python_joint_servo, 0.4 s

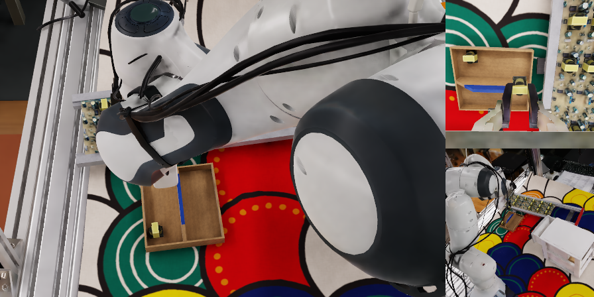R joints 6 21 23 -127 -16 147 -14, 483 279 102, 3 1 -100, 99 17 3, 17. Camera -7 207 892, 54 -3 -84, -2 -100 2
arm.servo_j([0.113, 0.360, 0.400, -2.219, -0.279, 2.574, -0.238])
arm.gripper.move(0.017)

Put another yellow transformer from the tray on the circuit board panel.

arm.servo_j([0.097, 0.428, 0.368, -2.109, -0.303, 2.553, -0.278])
arm.gripper.move(0.011)
